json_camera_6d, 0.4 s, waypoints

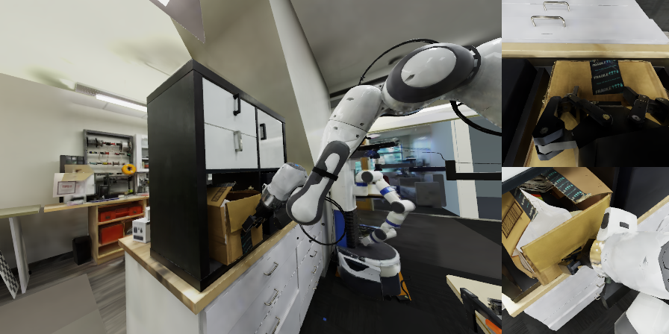R -6 273 633, -48 81 35, -60 0 -80, 88. Camera 373, -5 -100 4
{"arm": {"position": [-0.006, 0.273, 0.633], "rotation": [0.645, 0.592, -0.483, -0.597, -0.003, -0.802], "gripper": 0.088}}

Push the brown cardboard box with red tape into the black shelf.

{"arm": {"position": [-0.047, 0.255, 0.661], "rotation": [0.631, 0.629, -0.455, -0.583, -0.004, -0.813], "gripper": 0.088}}
